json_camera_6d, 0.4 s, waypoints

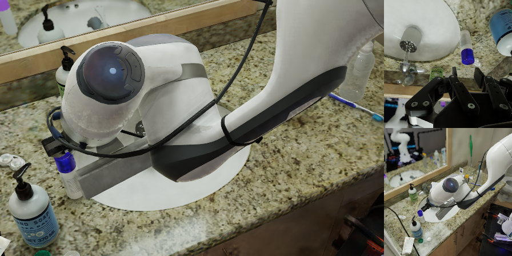R -193 25 798, -32 25 92, -82 41 -40, 38. Camera 771, 0 -71 -71
{"arm": {"position": [-0.193, 0.025, 0.798], "rotation": [0.472, 0.878, -0.076, -0.823, 0.408, -0.396], "gripper": 0.038}}

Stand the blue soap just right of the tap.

{"arm": {"position": [-0.248, 0.099, 0.697], "rotation": [0.396, 0.914, 0.083, -0.829, 0.395, -0.396], "gripper": 0.062}}
